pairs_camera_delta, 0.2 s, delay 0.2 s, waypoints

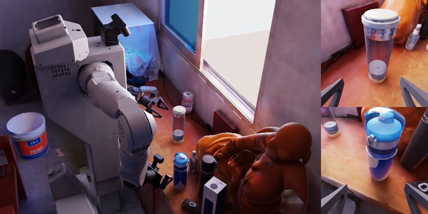R 16 313 1583, 63 6 77, 69 40 -60, 89. L 17 30 1962, 84 51 -17, -45 51 -73, 89. Camera 1293, 0 -83 -56

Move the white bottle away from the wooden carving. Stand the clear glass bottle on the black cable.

R: position x=+4 y=+7 z=-8 rotation rx=+0.0 ry=+0.1 rz=+0.1 grip=+1 | L: position x=-2 y=+2 z=-7 rotation rx=+0.0 ry=+0.5 rz=+0.3 grip=+1
